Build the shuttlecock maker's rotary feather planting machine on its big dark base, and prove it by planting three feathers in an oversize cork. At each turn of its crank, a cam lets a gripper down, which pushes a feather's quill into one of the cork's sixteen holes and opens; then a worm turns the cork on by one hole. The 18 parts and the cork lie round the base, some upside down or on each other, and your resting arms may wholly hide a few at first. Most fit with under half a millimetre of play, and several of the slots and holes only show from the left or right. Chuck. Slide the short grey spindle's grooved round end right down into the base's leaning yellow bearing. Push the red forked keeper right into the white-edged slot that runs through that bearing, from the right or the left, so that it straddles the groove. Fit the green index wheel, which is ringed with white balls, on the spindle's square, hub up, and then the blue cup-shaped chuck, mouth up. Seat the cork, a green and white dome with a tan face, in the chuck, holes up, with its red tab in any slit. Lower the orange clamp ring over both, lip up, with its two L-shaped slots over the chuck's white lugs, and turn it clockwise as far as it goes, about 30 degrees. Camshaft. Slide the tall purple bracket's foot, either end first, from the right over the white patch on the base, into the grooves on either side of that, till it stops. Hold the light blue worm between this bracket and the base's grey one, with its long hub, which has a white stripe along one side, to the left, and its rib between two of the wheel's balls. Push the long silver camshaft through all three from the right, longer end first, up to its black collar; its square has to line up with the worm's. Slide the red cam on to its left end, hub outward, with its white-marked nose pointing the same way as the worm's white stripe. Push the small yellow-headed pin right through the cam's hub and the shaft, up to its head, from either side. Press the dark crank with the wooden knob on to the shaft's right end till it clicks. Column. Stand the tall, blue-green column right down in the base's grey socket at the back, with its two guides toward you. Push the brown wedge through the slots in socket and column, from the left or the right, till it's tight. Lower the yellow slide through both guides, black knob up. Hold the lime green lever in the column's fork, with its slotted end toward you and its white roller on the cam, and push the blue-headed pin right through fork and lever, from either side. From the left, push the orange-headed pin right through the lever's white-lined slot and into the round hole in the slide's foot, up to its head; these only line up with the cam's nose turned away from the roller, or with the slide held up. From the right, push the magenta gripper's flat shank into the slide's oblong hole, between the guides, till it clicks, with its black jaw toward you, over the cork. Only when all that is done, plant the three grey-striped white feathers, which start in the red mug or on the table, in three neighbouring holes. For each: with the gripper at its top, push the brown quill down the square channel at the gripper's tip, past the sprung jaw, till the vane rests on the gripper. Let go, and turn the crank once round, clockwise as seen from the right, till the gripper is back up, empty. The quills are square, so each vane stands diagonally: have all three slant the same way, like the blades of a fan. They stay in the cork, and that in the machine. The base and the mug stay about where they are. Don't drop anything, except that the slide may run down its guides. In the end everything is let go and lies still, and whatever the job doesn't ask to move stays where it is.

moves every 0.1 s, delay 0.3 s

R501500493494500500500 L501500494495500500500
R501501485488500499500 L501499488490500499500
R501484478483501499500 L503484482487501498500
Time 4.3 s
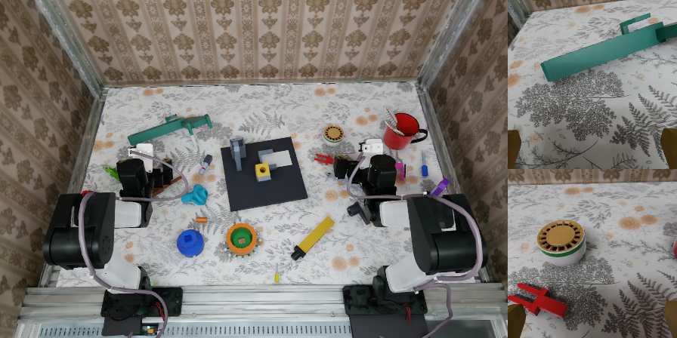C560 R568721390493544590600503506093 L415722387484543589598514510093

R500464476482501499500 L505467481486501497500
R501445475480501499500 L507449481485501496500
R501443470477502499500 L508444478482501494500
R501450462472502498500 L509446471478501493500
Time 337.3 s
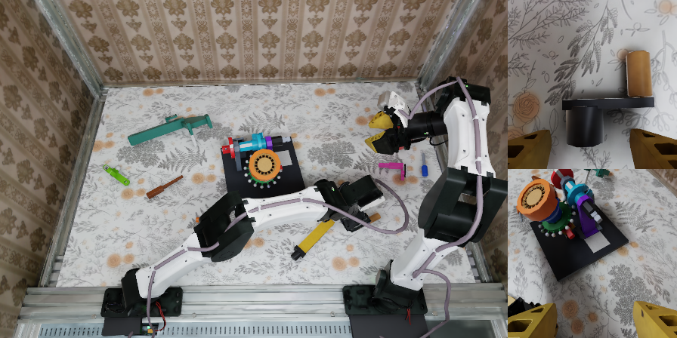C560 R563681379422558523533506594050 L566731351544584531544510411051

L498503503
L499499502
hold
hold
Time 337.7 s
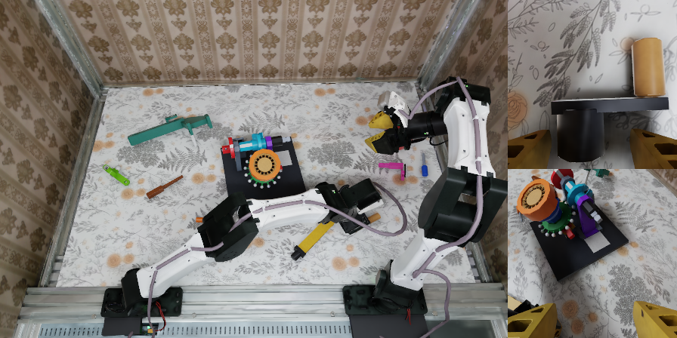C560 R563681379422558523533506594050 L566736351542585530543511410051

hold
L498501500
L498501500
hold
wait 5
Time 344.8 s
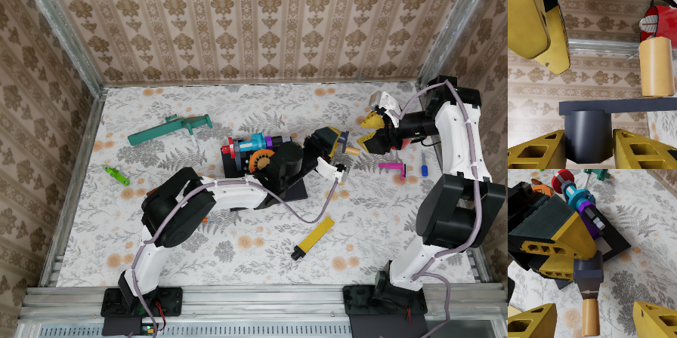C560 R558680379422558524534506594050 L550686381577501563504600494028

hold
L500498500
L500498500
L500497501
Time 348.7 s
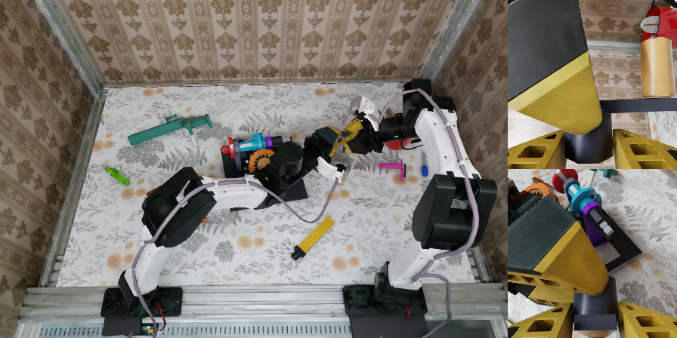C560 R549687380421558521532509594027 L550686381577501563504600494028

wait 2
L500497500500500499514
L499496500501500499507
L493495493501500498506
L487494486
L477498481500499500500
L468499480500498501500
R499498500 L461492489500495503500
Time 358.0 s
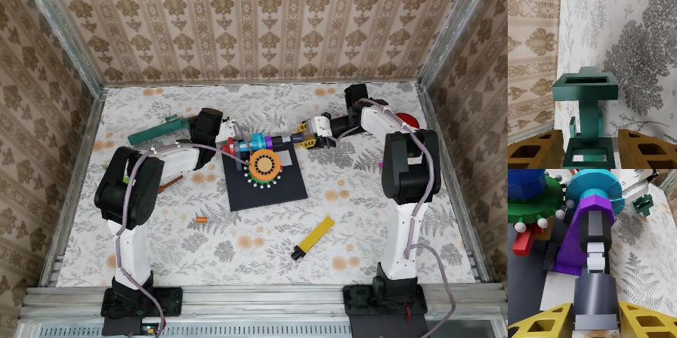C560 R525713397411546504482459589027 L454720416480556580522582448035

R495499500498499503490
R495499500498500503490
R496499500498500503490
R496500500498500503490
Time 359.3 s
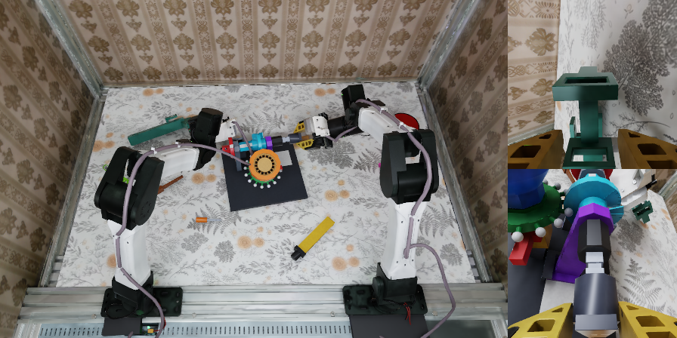C560 R523713397410543502483460590027 L454720416480556580522582448035

R497501499
R494500498
R492500497
R491500496
R490499496500499500500
R489499496
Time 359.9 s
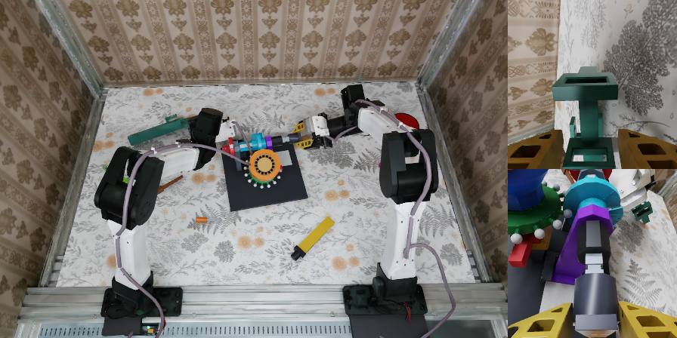C560 R522713397409542502483460590028 L454720416480556580522582448035

R492499496
R489499496
R500500500500500500500
hold
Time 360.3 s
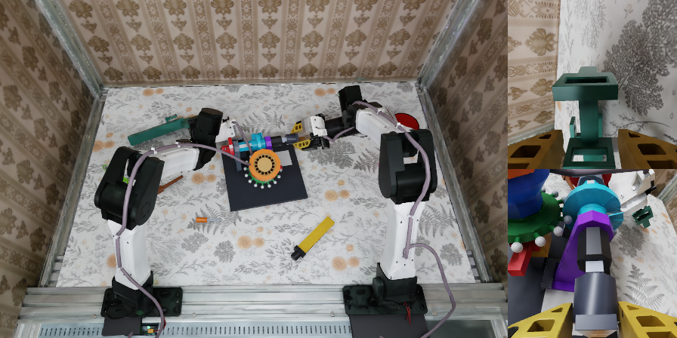C560 R520713397409540501484461591028 L454720416480556580522582448035

hold
hold
R497500499502499499500
R496500498503499498500
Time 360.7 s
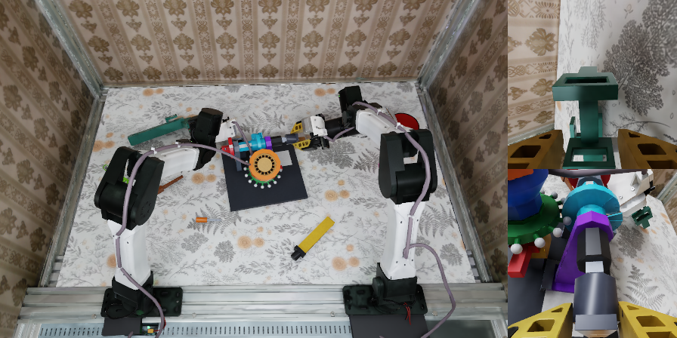C560 R520713397408540501485462591028 L454720416480556580522582448035

R496500497503500497500
R496499497503502497500
R496498497504501495500
R496497497503500493500
R497497499503498493500
R498497501503497493500
R498498501503496495500
R498499501502496499500
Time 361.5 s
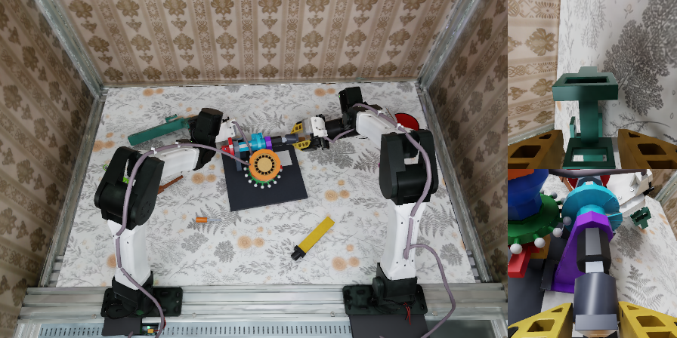C560 R520713397408539502485461591028 L454720416480556580522582448035

R496500499502498500500
R494500498501500501500
R491500497501500502500
R492500496
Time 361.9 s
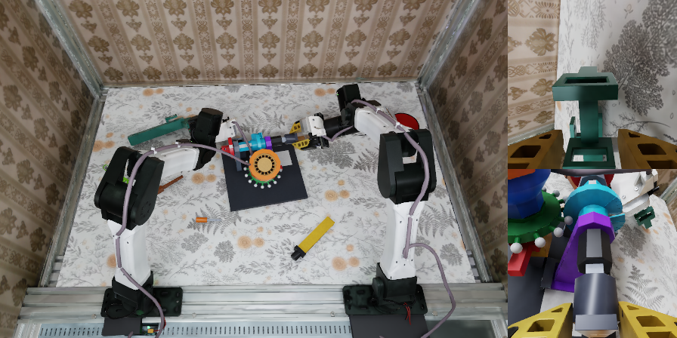C560 R520712397409542500482460590028 L454720416480556580522582448035

R490499495501501499500
R487498495501501496500
R485498495502501495500
R483498494502500494500
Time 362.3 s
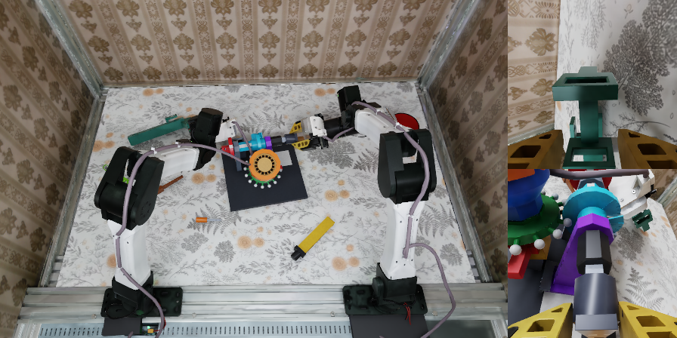C560 R520712397408539501484460590028 L454720416480556580522582448035

R481497493502497495500
R479496491503495496500
R479496491503495496509
R476495490503494498500
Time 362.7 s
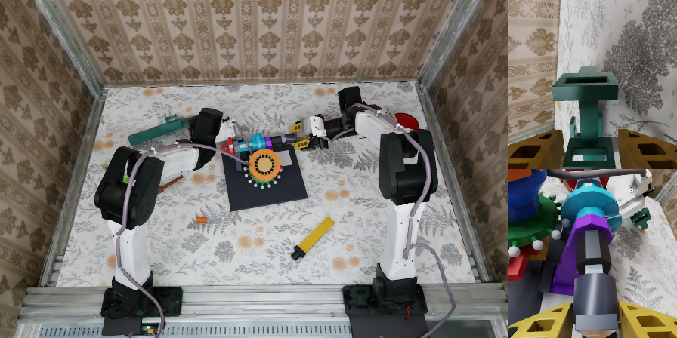C560 R520712397408539502485461591028 L454720416480556580522582448035

R474493489503493499500
R474493489503493499500
R472493487502493501500
R471491486502493502500
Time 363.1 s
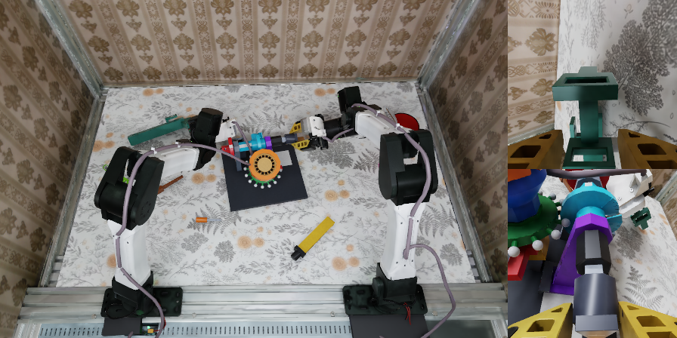C560 R520712397408539502485461591028 L454720416480556580522582448035

R483492490500496502500
R490493492499498501500
R491493491499497500500
R494494493500498499500
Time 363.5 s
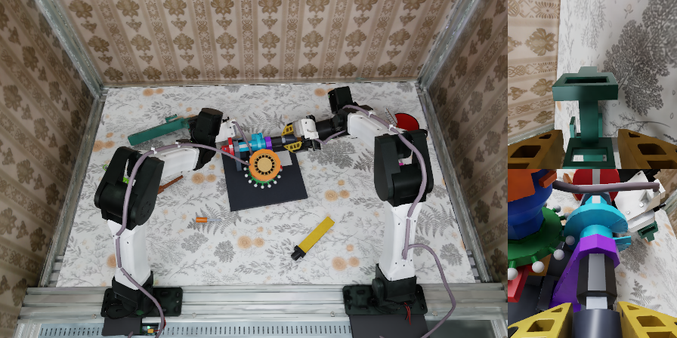C560 R514712395408539499481458589028 L454720416480556580522582448035

R496495495500499499500
R498496497500500498500
R501497498
R503498500501501497500
R505499501501502496500
R507499503501503496500
R509500504501504495500
R509500504501504495500
R508500504501504495500
R508500503501503495500
R508500503501503495500
R508500504501503495500
R507500503501503495500
R506500502501503496500
R506500502501503496500
R505500502501502496500
R504500501500502497500
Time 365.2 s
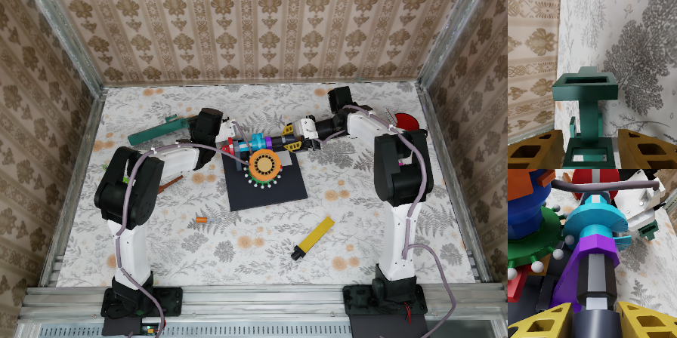C560 R514712395408540499481459589028 L454720416480556580522582448035

R503499501
R503499500
R502499500
hold
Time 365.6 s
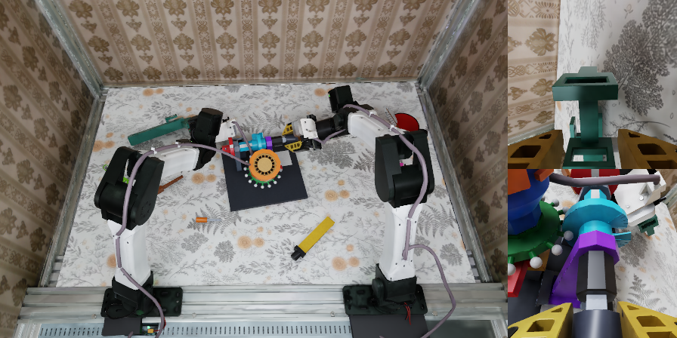C560 R515712395410543501481459589028 L454720416480556580522582448035

hold
hold
hold
R497499498500499502505
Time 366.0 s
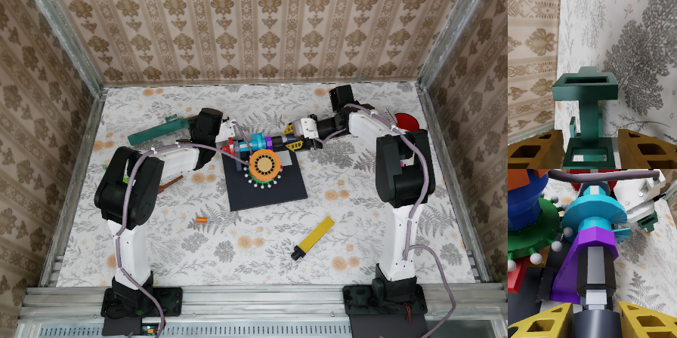C560 R515712396410544501481459589028 L454720416480556580522582448035

R494498497
R491498496
R489497495499499502500
R489497496
R489498497
R487498496
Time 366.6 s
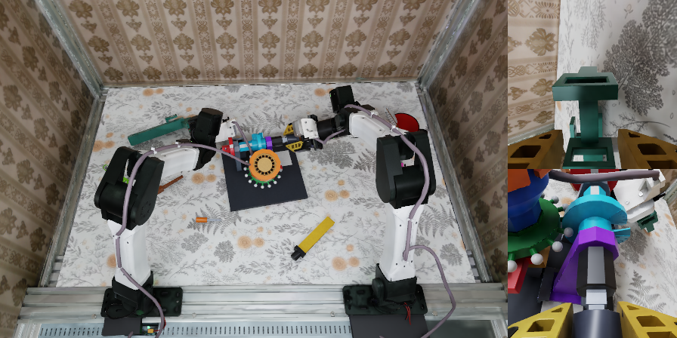C560 R515712395410544502482459590028 L454720416480556580522582448035

R485497494500497502500
R484496492500496503500
R482495491501495503500
R481494490501494504500
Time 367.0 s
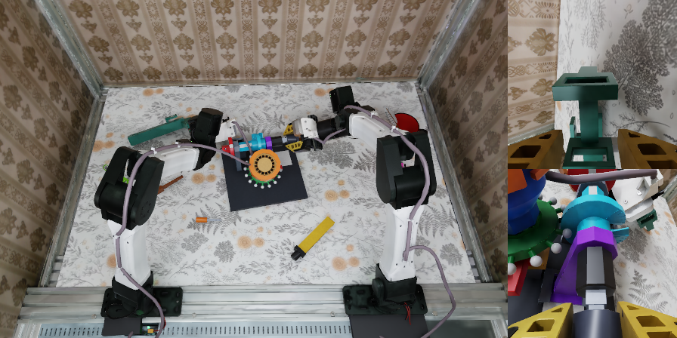C560 R515712395410544502483461591028 L454720416480556580522582448035

R481493488500494505500
R480492487500493505500
R478491486500492506500
R476490484500492507500
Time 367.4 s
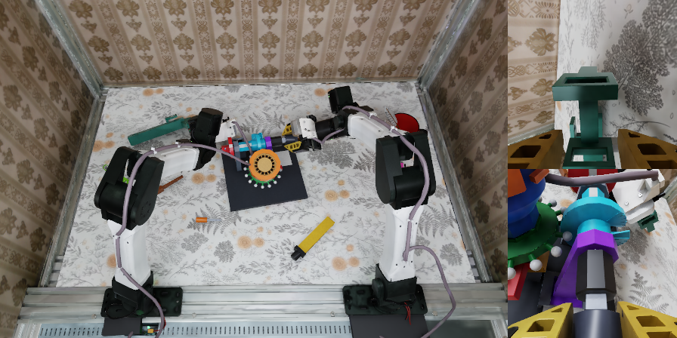C560 R514712395410544502483461591028 L454720416480556580522582448035

R474489483500491507500
R472489482500490508500
R473489482500490508500
R474488483500491508500
R478490485500492507500
